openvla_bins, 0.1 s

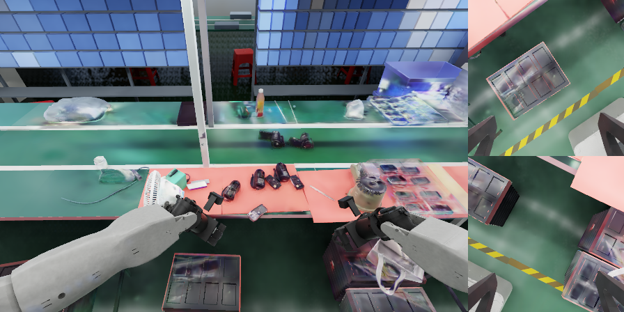R 366 255 759, -20 43 88, 89 -30 34, 89. L -84 243 770, 24 47 85, 82 38 -43, 89. Base. Camera 869, 0 -76 -66

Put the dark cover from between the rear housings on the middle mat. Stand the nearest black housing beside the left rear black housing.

128 128 128 128 128 128 252 128 128 128 128 128 128 253 132 128 128
